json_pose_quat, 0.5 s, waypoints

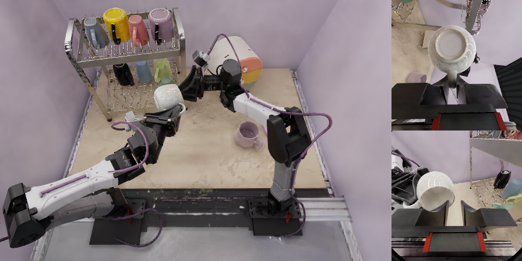R 368 71 283, -9 99 5, 97 10 -23, 33. L 272 69 309, 97 -21 -7, 9 6 99, 15. Camera -114 10 858, 49 -1 -87, 0 -100 1
{"right": {"position": [0.368, 0.071, 0.283], "rotation": [0.588, -0.519, -0.452, -0.425], "gripper": 0.033}, "left": {"position": [0.272, 0.069, 0.309], "rotation": [0.547, 0.552, 0.480, 0.406], "gripper": 0.015}}

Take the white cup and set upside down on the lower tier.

{"right": {"position": [0.385, -0.003, 0.280], "rotation": [0.553, -0.559, -0.437, -0.437], "gripper": 0.034}, "left": {"position": [0.269, 0.121, 0.289], "rotation": [0.463, 0.618, 0.425, 0.473], "gripper": 0.000}}
